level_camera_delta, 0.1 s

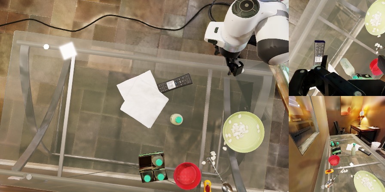R 280 1185 177, 5 95 -30, 45 -29 -85, 87. Camera 1508, -1 100 5, 100 1 0

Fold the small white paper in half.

R487505501501500500461
